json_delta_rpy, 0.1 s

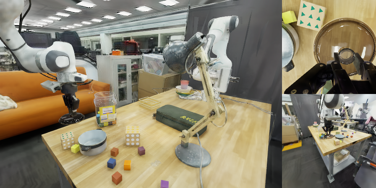R 552 158 127, -2 0 -100, 19 98 -1, 30. Camera 143 -477 440, 84 46 -29, 49 -87 1

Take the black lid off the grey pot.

{"arm": {"position": {"x": 1.1, "y": 2.4, "z": -16.3}, "rotation": {"roll": 0.0, "pitch": -0.3, "yaw": 0.2}, "grip": 0.00}}
